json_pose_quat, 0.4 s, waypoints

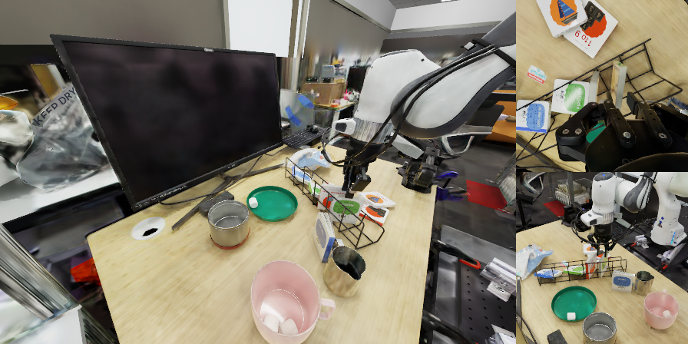R 453 10 124, 1 0 -100, -57 82 0, 32. Camera 356 515 444, 58 -63 -51, -73 -68 1
{"arm": {"position": [0.453, 0.010, 0.124], "rotation": [0.006, -0.299, 0.954, 0.000], "gripper": 0.032}}

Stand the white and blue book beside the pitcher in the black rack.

{"arm": {"position": [0.445, 0.051, 0.153], "rotation": [0.000, -0.049, 0.999, 0.000], "gripper": 0.031}}
